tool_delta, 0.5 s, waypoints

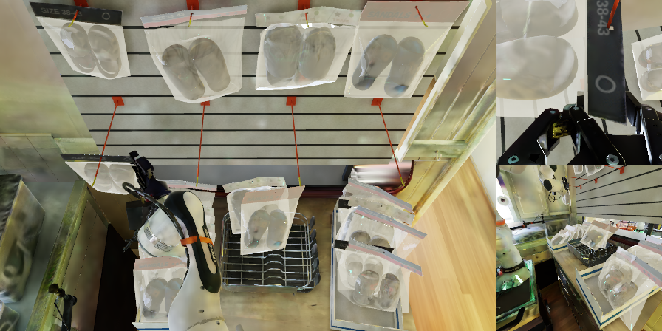R -330 865 657, -60 -13 79, 19 -98 -1, 45. Camera 1504, 0 80 59, 100 0 0

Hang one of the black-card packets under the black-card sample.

R457498558502490500460
